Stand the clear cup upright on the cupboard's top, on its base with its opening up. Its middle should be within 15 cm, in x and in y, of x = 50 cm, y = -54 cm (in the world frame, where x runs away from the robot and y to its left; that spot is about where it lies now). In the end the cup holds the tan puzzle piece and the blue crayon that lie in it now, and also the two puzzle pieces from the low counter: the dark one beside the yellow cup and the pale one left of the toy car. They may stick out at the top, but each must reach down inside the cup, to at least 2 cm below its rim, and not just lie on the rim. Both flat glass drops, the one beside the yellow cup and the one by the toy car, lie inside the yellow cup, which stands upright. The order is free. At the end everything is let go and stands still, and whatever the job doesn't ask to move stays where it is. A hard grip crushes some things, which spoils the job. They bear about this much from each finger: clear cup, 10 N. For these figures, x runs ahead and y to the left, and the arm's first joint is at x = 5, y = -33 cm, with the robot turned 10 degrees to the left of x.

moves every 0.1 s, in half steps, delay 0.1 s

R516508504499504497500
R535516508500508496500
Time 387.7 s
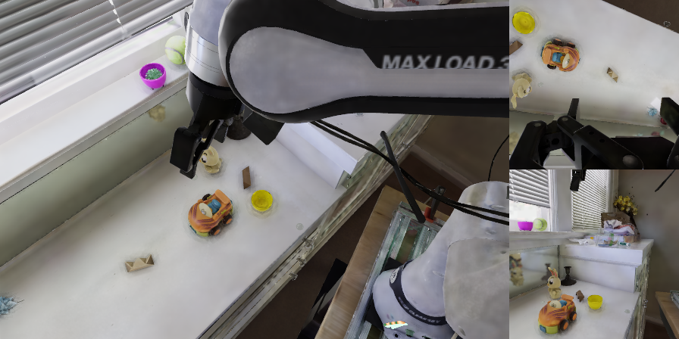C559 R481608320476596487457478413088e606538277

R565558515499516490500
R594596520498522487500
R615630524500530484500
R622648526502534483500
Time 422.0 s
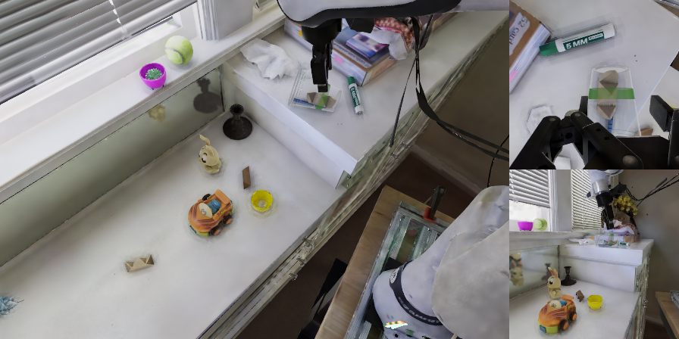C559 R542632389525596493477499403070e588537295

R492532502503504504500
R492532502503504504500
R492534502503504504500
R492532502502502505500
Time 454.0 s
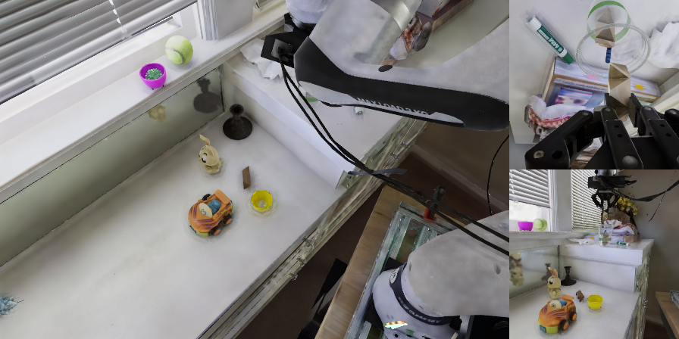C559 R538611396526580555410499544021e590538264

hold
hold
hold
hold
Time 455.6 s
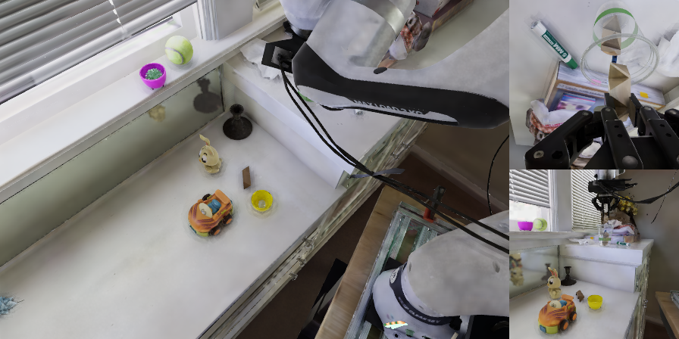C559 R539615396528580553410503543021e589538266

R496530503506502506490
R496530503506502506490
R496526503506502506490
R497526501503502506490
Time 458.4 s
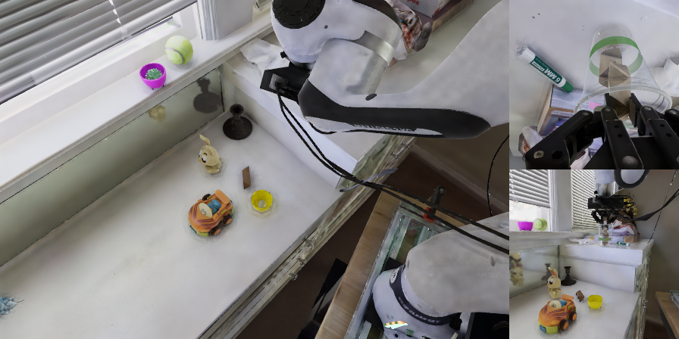C559 R538629396526580554410500544021e586537270

R501496498
R501496498
R501496498
R501496498
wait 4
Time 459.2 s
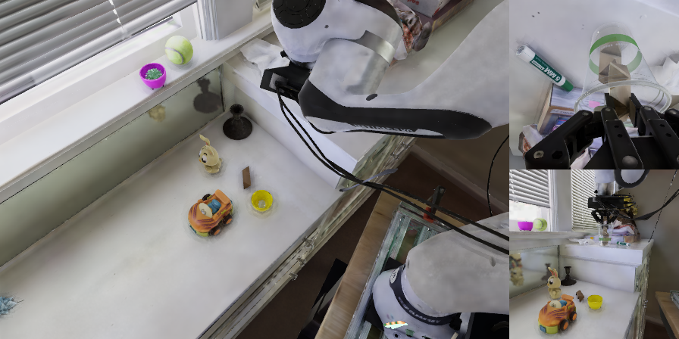C559 R538629396526580554410499544021e586537269

hold
R501502498500500500514
R501500498500500500512
R500500500500500500512
R500500500500500500505
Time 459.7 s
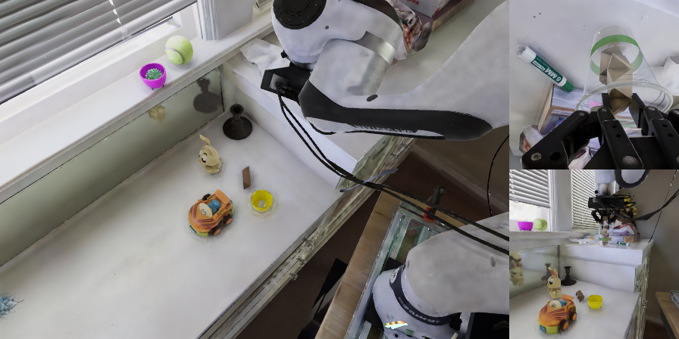C559 R538629396526580554410499544033e587537269

hold
hold
hold
hold
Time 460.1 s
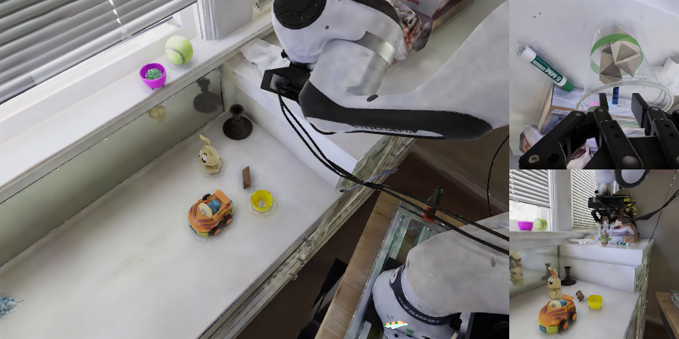C559 R538629396526580554410499544033e587537269

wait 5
R496476495
R494452490
R482428479497498501500
R470412467493496501500
R428434440483488502500
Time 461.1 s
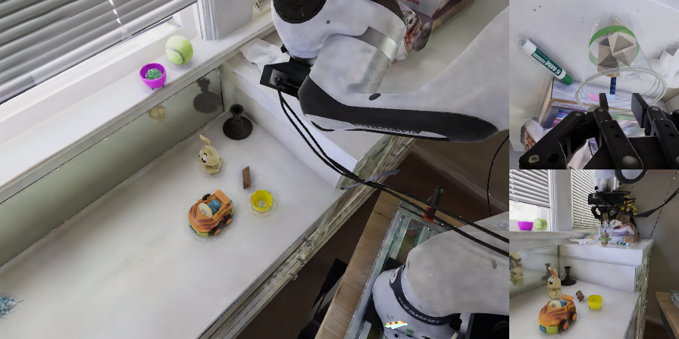C559 R537622395526579556410499544033e588538266

R394460419473482503500
R370516408463474505500
R361560408456470505500
R372608421451466505500
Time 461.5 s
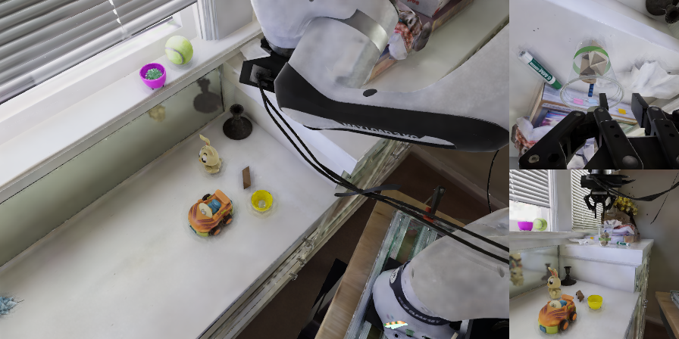C559 R524618384519584551407500536033e590538265

R384640434448464503500
R397664450447464505511
R405676461446462507511
R422686471447462510509
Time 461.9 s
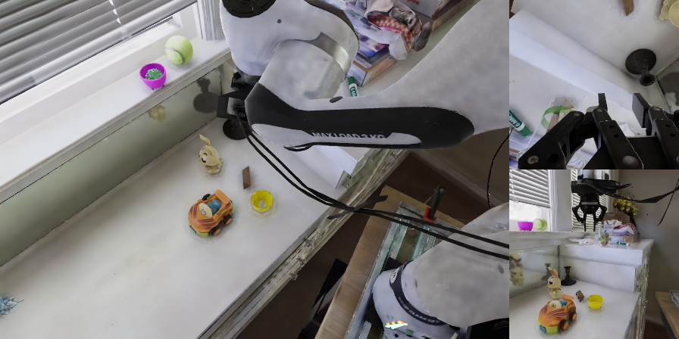C559 R509636373511593535402504519039e586537275

R435692478449464510500
R448692483453466511500
R458690486457468508500
R465672490465476506500
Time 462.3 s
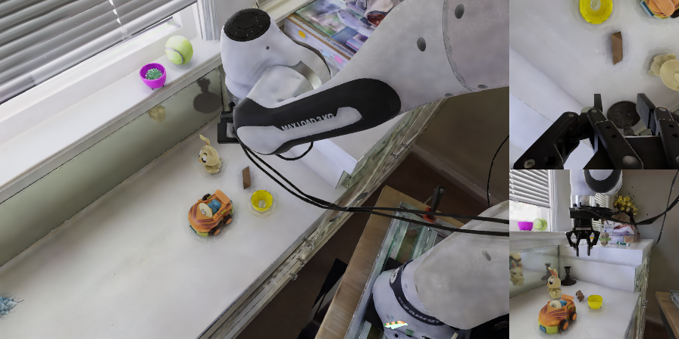C559 R501666369503599512400503498044e576538295

R469652494472482505500
R472616501481490506500
R475586504488494505500
R478558506494498503500
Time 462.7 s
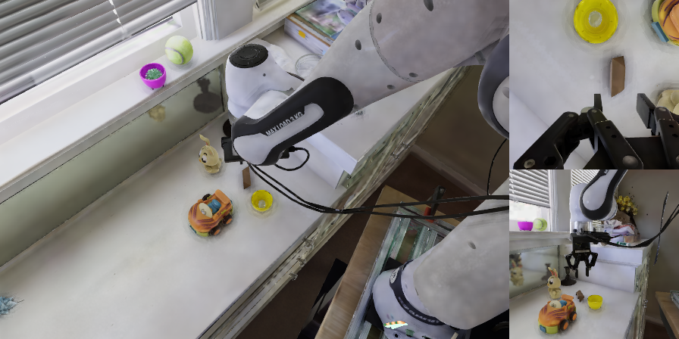C559 R500685367501600502400501490044e568542308

R481542506
R484534507
R486532508
R489528508
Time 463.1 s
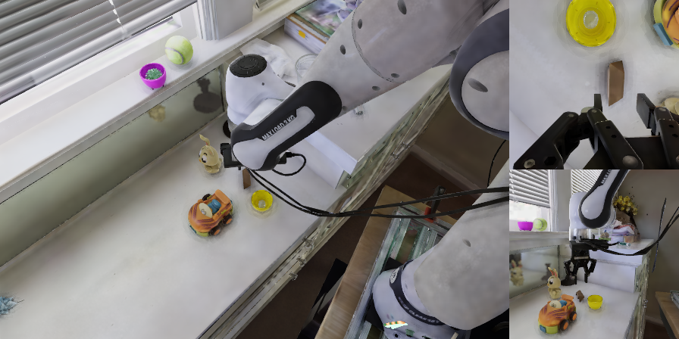C559 R498689367500600500400500490044e566545312

R491522509
R492518510
R491514511
R491512511
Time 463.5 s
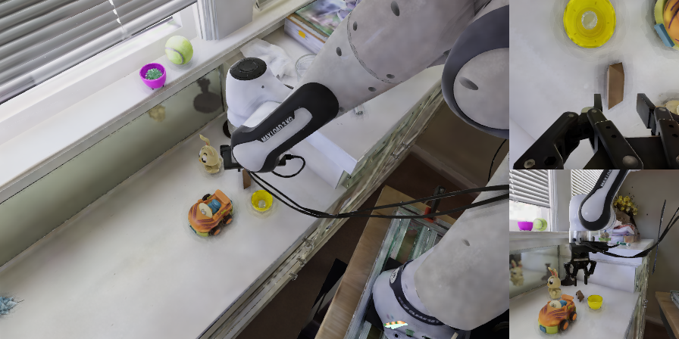C559 R498691367499600500400499490044e565545313

R492512510
R493512508
R494510506
R498506504
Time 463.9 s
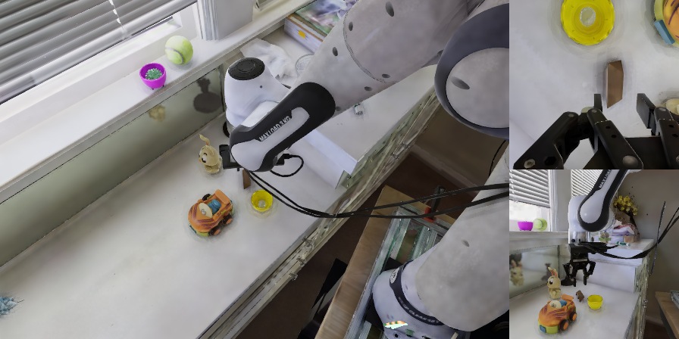C559 R497692368500600500400500490044e564546314

hold
hold
R501496498
R501496498
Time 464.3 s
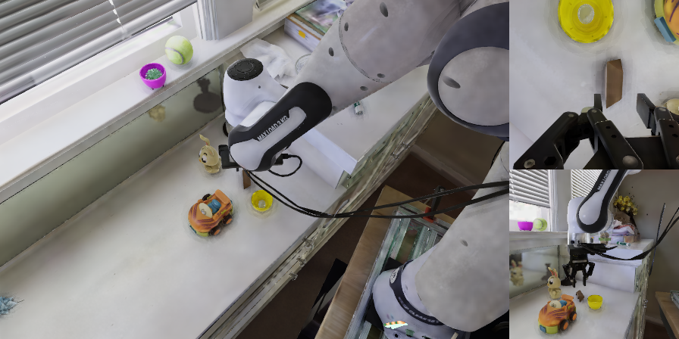C559 R497692368500600500400500490044e563547315

R501496498
R501496498
R503496499
R503496499
R503496499
R503496499
R503496499
R503496499
R503496499
R503496499
hold
R504500497
R504500497
R505502496
R504500497
hold
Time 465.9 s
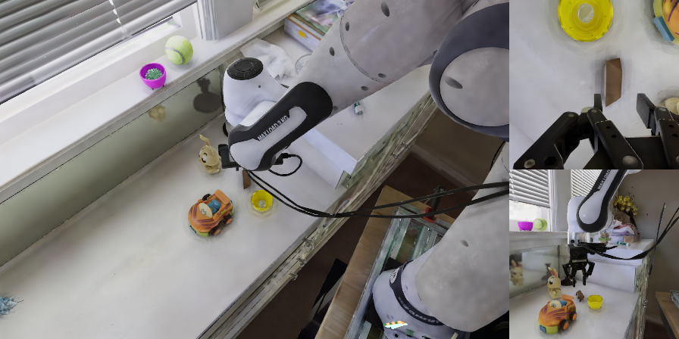C559 R497692368500600500401500490044e564546315

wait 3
R501516498
R501532498
R501548498
R495562502499498502500
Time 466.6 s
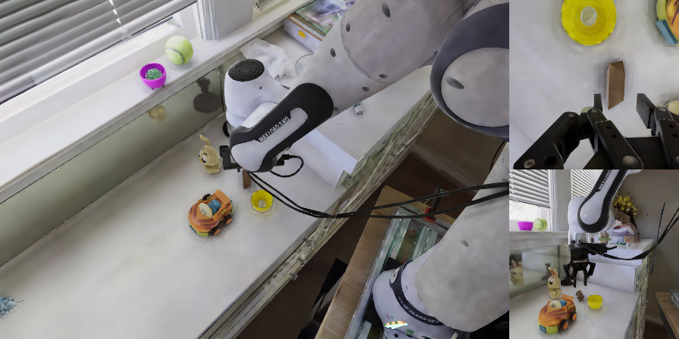C559 R498693367500600500401500490044e563547315

R492566502
R488564505
R486554504
R485544506
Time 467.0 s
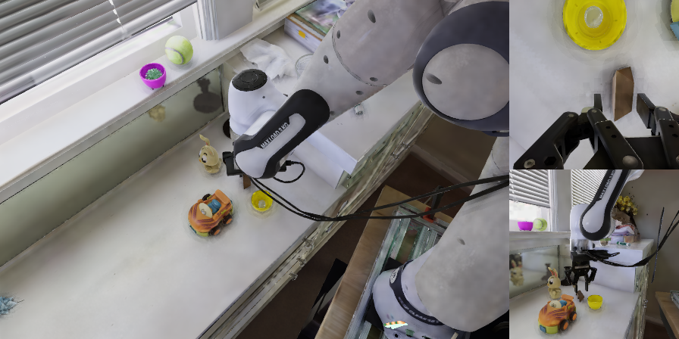C559 R499699367500600499401500489044e562549318

R483534506
R482528508
R484522509
R483520511
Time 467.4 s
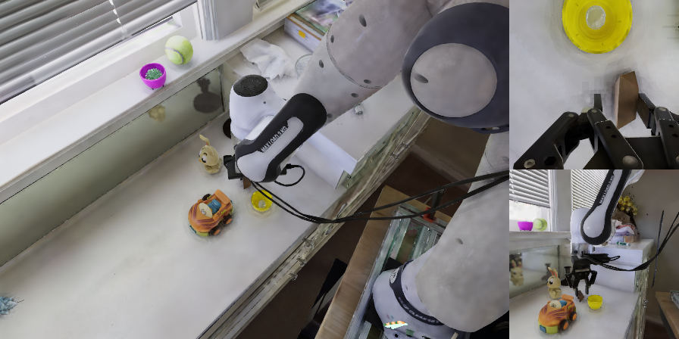C559 R500702366500600499401500489044e560550320

R483518511
R481518510
R482518508
R484518507
R488514505
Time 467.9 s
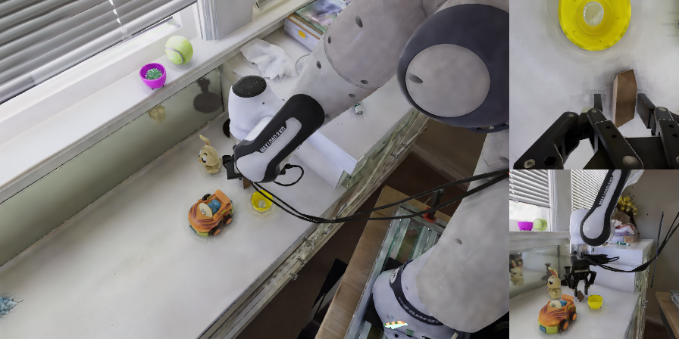C559 R498703367499600499401499488044e559551321

R494508503
hold
hold
R503494499
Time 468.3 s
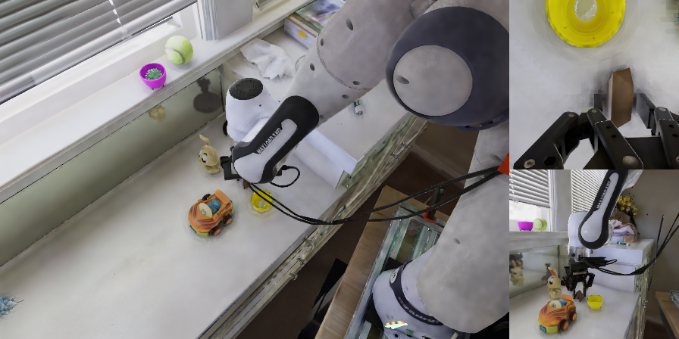C559 R497705368499600499401499489044e558553322

R504494497
R504496497
R504496497
R504496497
R504496497
R504496497
R504496497
R504496497
R504496497
R504496497
R504496497
R504498497
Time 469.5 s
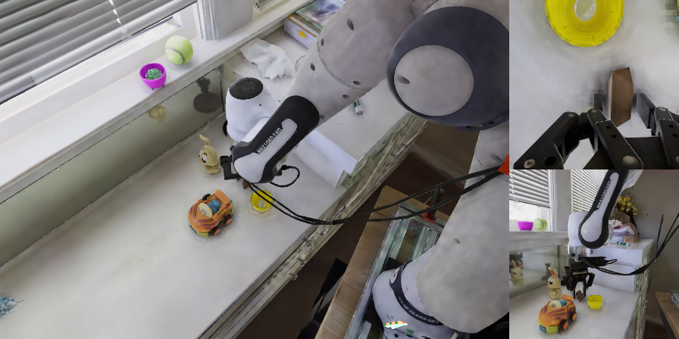C559 R497705368499600499401499489044e558552322

hold
hold
hold
hold
